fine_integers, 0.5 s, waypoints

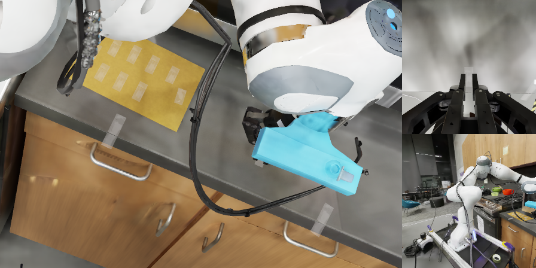R 340 -403 191, 0 1 -100, -42 -91 -1, 13. Camera 3 2 1008, 39 -33 -86, -13 -95 30
34003,-40333,19078,-30605,6697,28,1284

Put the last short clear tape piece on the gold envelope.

41093,-29684,19686,-30459,7684,87,0
